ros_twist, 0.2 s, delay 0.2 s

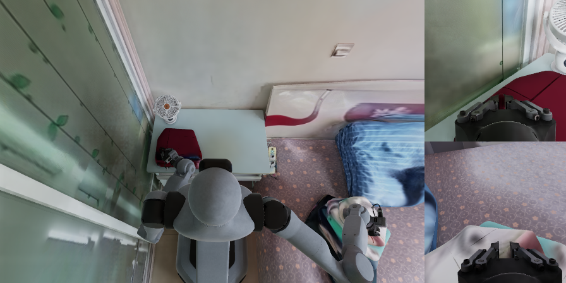R -7 -898 243, -21 -71 -67, -96 28 0, 18. L 473 347 258, 62 65 -44, 72 -69 0, 10. Camera -171 6 1540, 48 1 -88, 2 -100 0

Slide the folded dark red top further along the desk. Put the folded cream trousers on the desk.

right_twist: {linear: {x: 0.001, y: 0.000, z: -0.002}, angular: {x: -0.03, y: 0.01, z: 0.01}}
right_gripper: {position: 0.000}
left_twist: {linear: {x: -0.010, y: 0.031, z: 0.001}, angular: {x: 0.02, y: 0.00, z: 0.02}}
left_gripper: {position: 0.000}
